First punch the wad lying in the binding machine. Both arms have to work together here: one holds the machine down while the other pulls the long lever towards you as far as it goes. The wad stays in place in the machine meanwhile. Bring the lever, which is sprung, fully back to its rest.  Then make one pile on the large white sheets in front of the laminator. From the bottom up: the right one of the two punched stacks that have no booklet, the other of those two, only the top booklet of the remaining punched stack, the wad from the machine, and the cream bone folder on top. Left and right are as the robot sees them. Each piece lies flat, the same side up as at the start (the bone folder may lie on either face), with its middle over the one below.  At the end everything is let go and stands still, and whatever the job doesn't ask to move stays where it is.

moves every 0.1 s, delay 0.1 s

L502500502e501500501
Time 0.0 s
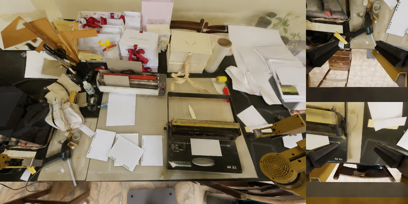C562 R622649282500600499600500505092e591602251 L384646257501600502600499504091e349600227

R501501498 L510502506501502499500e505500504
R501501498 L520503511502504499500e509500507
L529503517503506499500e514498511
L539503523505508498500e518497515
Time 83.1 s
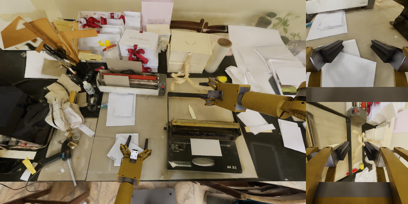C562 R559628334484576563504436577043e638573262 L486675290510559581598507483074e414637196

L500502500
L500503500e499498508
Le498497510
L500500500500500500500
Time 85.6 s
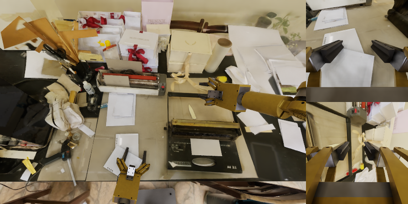C562 R559628334484576563504436577043e638573262 L484676274510558581598507483076e410639192

L498502489
L498502489
L497501486
L498501489
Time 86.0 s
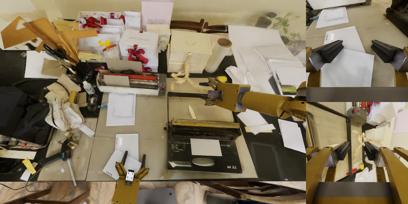C562 R559628334484576563504436577043e638573262 L483676270510558581598507483076e409639190

L499502491
L498501492
L499493494
L500486497
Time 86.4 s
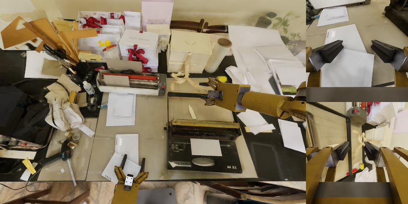C562 R559628334484576563504436577043e638573262 L482676267509558581598508483076e409639188

L500486497502505506500
L499488494504510512500e499498511
L498490491503508510477e497499508
L497490490503506507477
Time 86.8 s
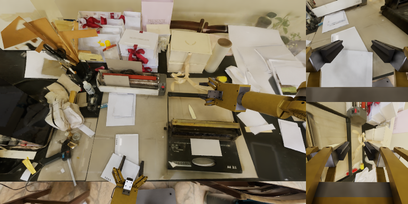C562 R559628334484576563504436577043e638573262 L481671264509558581595519475072e409639190

L497492487502503503484
L496494487
L496496488
L496497488501502502500
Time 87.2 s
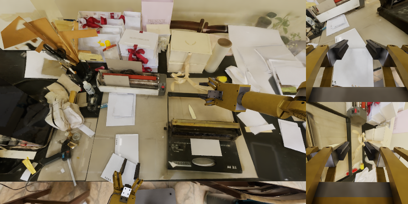C562 R559628334484576563504436577043e638573262 L480668259510556582593524473050e408639189

L497497487502504505500
L496497486503505506500
L498497491502503503500
L497498491502504504500
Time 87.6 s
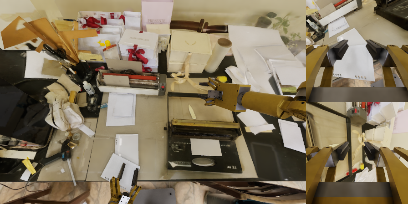C562 R559628334484576563504436577043e638573262 L478666254510555583590530469050e407640187

L496497488503505507500
L495498486504506508500
L498498489503505505500
L497499490503504505500
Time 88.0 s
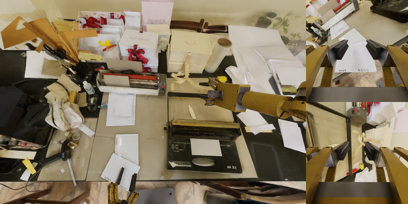C562 R559628334484576563504436577043e638573262 L477665250511552585584540464050e406640186

L496499488504504506500
L495499486504505507500
L496499487504505507500
L496499487504504506500
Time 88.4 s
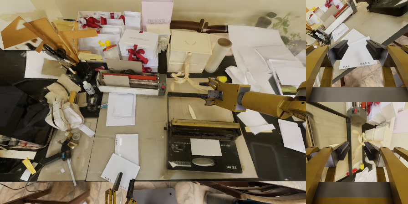C562 R559628334484576563504436577043e638573262 L475664245512549586578549461050e405641184

L496499486504504506500e495502489
L496499485504504506500e494502489
L495500485504504506500
L497500491503503504500
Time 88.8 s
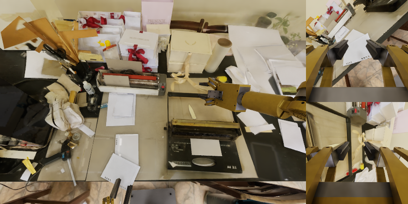C562 R559628334484576563504436577043e638573262 L474663239513545588571558460050e403641181

L497500491503503504500
L497499488504503505500
L497500487504503506500
L497500489503503505500
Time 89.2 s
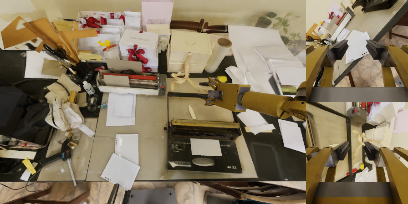C562 R559628334484576563504436577043e638573262 L472663235513542590565565460050e402641179

L497500490503503504500
L498500492502502503500
L498500493502502503500
L498500493502502503500
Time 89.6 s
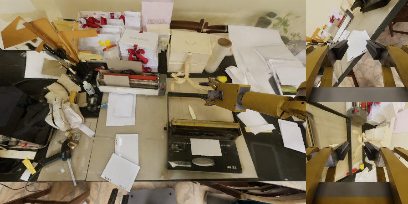C562 R559628334484576563504436577043e638573262 L471663231514539591559570461050e402642177

L498500493502502503500
L498500493502501503500
L498500494502501502500
L499500494502501502500
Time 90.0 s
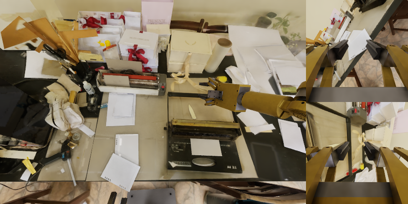C562 R559628334484576563504436577043e638573262 L470663229514537592555574462050e401642176

L499500495
L499500495501501501500
L499500496501502502500
L499500496
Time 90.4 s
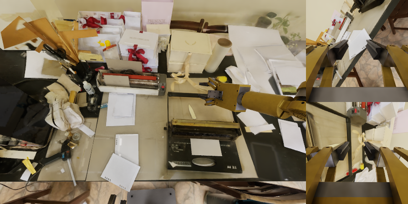C562 R559628334484576563504436577043e638573262 L470663227514536592553576462050e401642175

L499500497501501501500
L500500497
L500500497501500501500
L499500497501500501500
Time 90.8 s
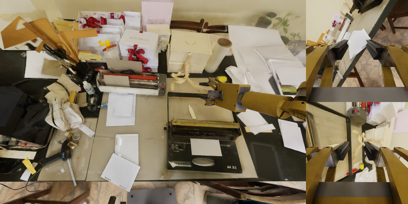C562 R559628334484576563504436577043e638573262 L469663226514535593551577463050e401642174

L499500497501501501500
L500500497
L500497499504503505500
L500494500508504510500
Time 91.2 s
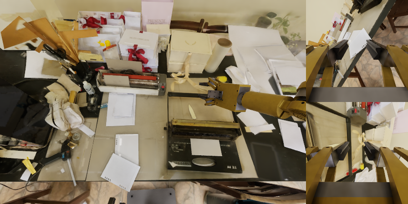C562 R559628334484576563504436577043e638573262 L469663225515534593549579463051e401642174

L501496500505503506500e498500496
Le497500496
hold
hold
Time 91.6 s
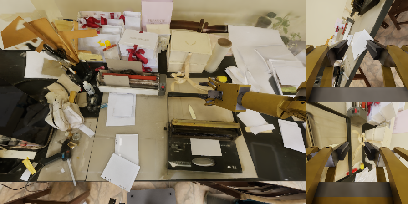C562 R559628334484576563504436577043e638573262 L469661225515529594541585467051e400642174

hold
L498504501504501505500
L496508504508502509500
L496510505510502511500
L496510505510502511500
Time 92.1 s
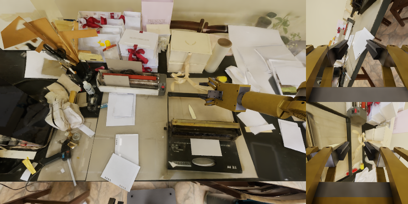C562 R559628334484576563504436577043e638573262 L468663226514524596534590472051e400642174

L496509505510502511500
L496509505510502511500
L497510505510502511500
L497510505509502511500
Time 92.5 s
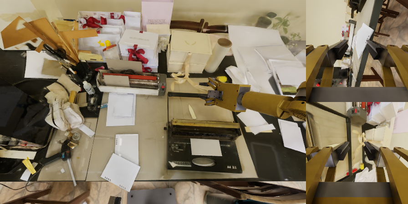C562 R559628334484576563504436577043e638573262 L466668228514513598517597484051e400642174

L496509505509502511500
L496509505510503511500
L499509507506502506500
L502509509
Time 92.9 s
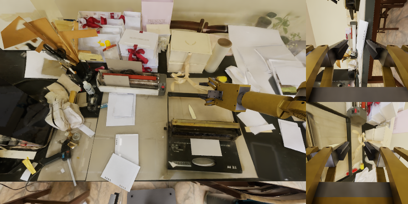C562 R559628334484576563504436577043e638573262 L464672230516503599501600496051e401642174

L503505512
L503502514
L502500514500500500490
L502500514500500500490
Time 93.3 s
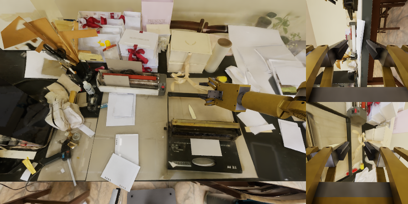C562 R559628334484576563504436577043e638573262 L465674234516503599500600497049e401642176

L502500509500500500460
L501499503500500500460
L500500501500500500472
L500500501500500500492
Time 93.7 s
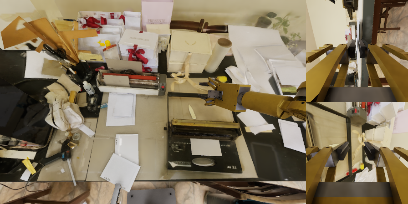C562 R559628334484576563504436577043e638573262 L466674237516503599501600497006e401642178

hold
hold
hold
L500495500
L500490500
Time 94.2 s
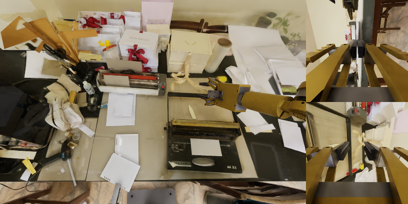C562 R559628334484576563504436577043e638573262 L466674237516503599500600496003e401642178

L500481500495500501498
L500474500491500502498
L492469502489500501498
L484467502488500501498
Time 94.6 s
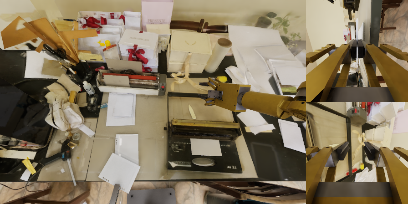C562 R559628334484576563504436577043e638573262 L466665237516513598497599488003e397641182

L481466502493500500498
L481465501e484499501
L481465502e484499496
L480467501
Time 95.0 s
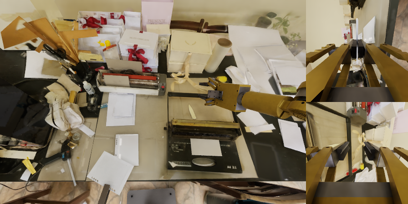C562 R559628334484576563504436577043e638573262 L459650237517519597497598481003e391641186

L481467500
L483466500
L483465500e485500482
L483466500e453494435
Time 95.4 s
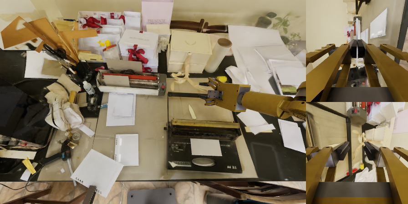C562 R559628334484576563504436577043e638573262 L451635238517519597497598481003e386640184

L486484499
L486504498497497501498
L498502499
hold
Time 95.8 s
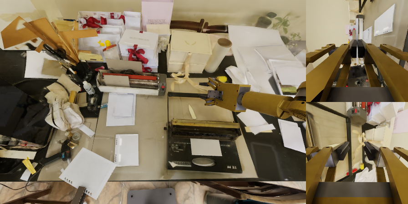C562 R559628334484576563504436577043e638573262 L447628237516520597497598480003e376639169

hold
hold
L503502501e501500502
L513506503501502501498e506502506
L525512507502503502498e512503513
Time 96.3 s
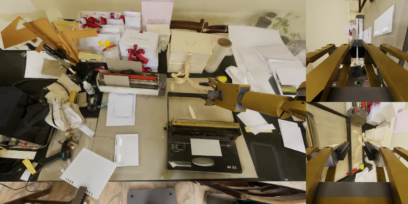C562 R559628334484576563504436577043e638573262 L448629238516520597497598480003e378639170

L535518512503503502498e520504519
L542523519503503503498e526504525
L545528528503502504498e531503530
L544531538503500504498e535501534
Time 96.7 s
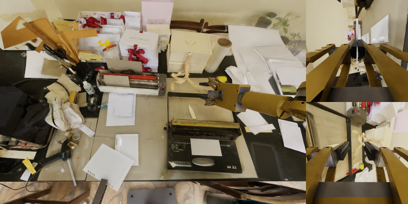C562 R559628334484576563504436577043e638573262 L463639244520519596492598482003e385640178

L540532548502497504498e538497537
L533531559501495504498e541494539
L525526567501492503498e541489540
L515520573500489501498e542485539
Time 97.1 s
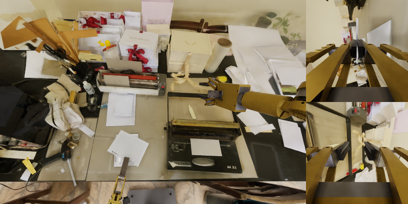C562 R559628334484576563504436577043e638573262 L476656265513520597487597482003e399639193

L506513575499487499498e541482537
L497506573499485498498e538479534
L491500567500484497498e536478530
L488495559500485495498e532477526
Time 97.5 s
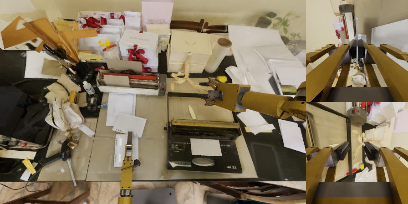C562 R559628334484576563504436577043e638573262 L475663295494523597492597477003e414632208

L487492550499486494498e526479521
L487490539499488495498e522482516
L490491527500491496498e516486512
L495494515501495497498e509491507
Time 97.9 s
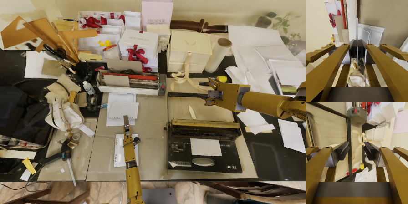C562 R559628334484576563504436577043e638573262 L468662313477526594504597475003e424624217

L499496506e503496503
L501498501
hold
hold
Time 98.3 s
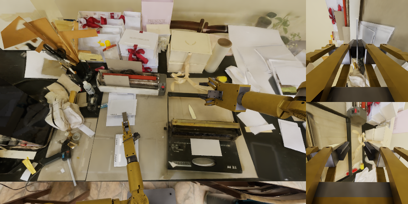C562 R559628334484576563504436577043e638573262 L467661316474525593507597476003e426622218

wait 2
L499505504
L498509508
L498506506
L498505507
L498507510
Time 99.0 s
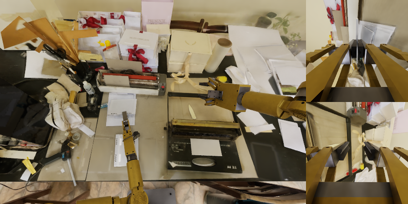C562 R559628334484576563504436577043e638573262 L466664318475525593507597476003e426622218

L497505507
L497502508
L498502512
L498501509e500495507
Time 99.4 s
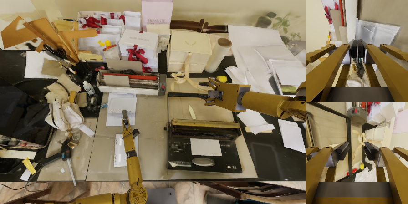C562 R559628334484576563504436577043e638573262 L466666322475526593507597475003e426622219

L499500503500500500514e499496506
L501498501500501500514
L500499500500500500512
hold
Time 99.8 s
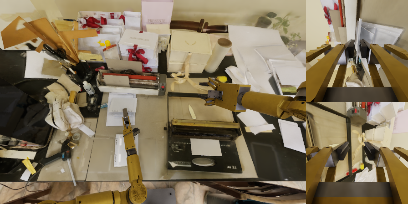C562 R559628334484576563504436577043e638573262 L466666323475526593508596475014e427621220

hold
hold
hold
L500502501494500499505
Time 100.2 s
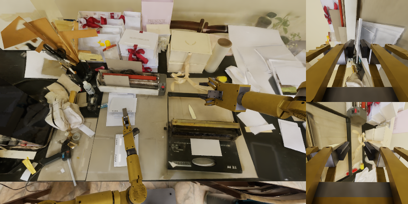C562 R559628334484576563504436577043e638573262 L466666323475526593508597475015e426620221

L500503502488500497505
L499501504486500496508
L498501505486500496505
L499500505487499496508
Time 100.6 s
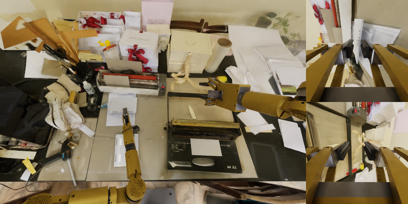C562 R559628334484576563504436577043e638573262 L466667323477542588510591459022e423618225

L499500505487499496505
L502499498492500497500
L502497492
L503500488
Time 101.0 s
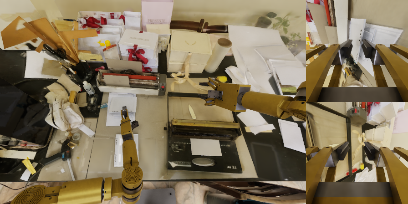C562 R559628334484576563504436577043e638573262 L466667324479555581515583447027e421615230

L503502487
L503501487
L503501487
L503494490
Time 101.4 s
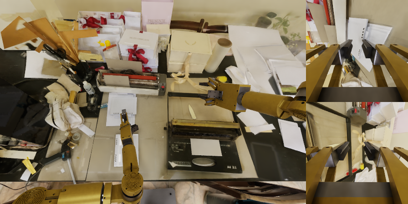C562 R559628334484576563504436577043e638573262 L466667319478555580515583447027e420616229

L502486493e501493507
L503477493501508500473e480495513
L504470494502516500473
L499474494501518500485
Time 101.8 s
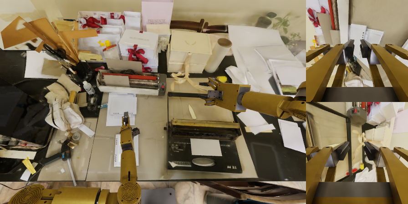C562 R559628334484576563504436577043e638573262 L470660314486555582510583446008e416615231

L497476495500518500500
L496487498500510500500
L495496501
hold
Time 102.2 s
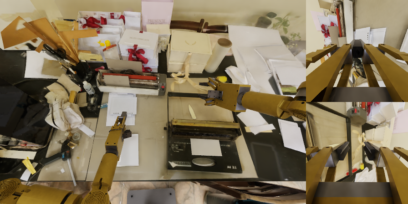C562 R559628334484576563504436577043e638573262 L468653313501554584499584446000e401615234

hold
hold
L507499500501501499500e502499501
L526494499502504497500e508495504
L551487496504509494500e516489508
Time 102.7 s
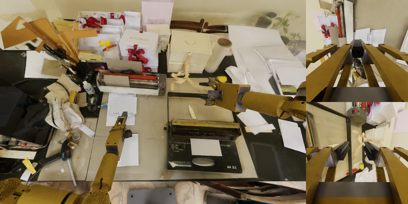C562 R559628334484576563504436577043e638573262 L471652313503554584500584446000e402614235

L574480491506513491500e523482511
L591476483507517491500e530476513
L602475473508520491500e536471513
L606478463507522491500e539466512
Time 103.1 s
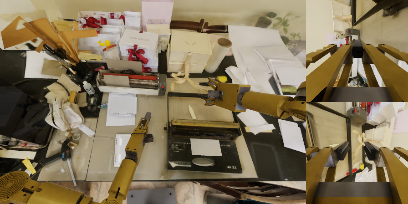C562 R559628334484576563504436577043e638573262 L504645308527545585501588453000e411606239

L604484454506524493500e541461510
L595492448505525496500e541458507
L581504448504525499500e540457503
L564515453503523503500e539456499
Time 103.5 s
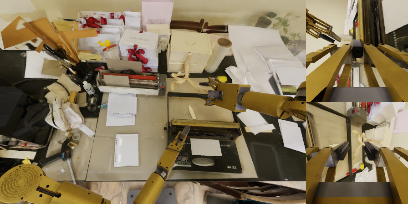C562 R559628334484576563504436577043e638573262 L546643290559536572495591458000e428591243

L546523463504520507500e537457495
L530528476504516509500e534460491
L515530490503513510500e530463489
L504527503503509511500e525467489
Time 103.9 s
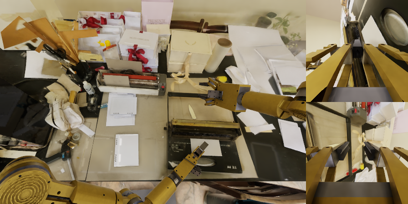C562 R559628334484576563504436577043e638573262 L563655276572542554476590463000e442575242

L496522514504506511500e521473489
L493516517503503509500e517478489
L492510517503502507500e512484492
L495504511502501504500e507491495
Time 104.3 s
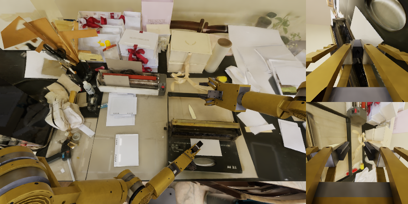C562 R559628334484576563504436577043e638573262 L561665280570551550461586466000e450565238

L499500505e503497498
hold
hold
hold
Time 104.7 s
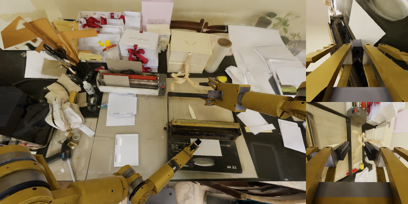C562 R559628334484576563504436577043e638573262 L560665282569552550459585468000e451563237

hold
L500502500
L500502500
L500502500
L500502500e490512508
L500503500e487515509
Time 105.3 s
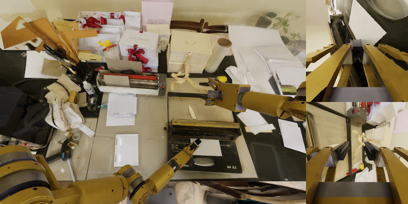C562 R559628334484576563504436577043e638573262 L561665282569552550458585469000e451564238

L498505500
L498503500
L499502500
L500502500e492512505
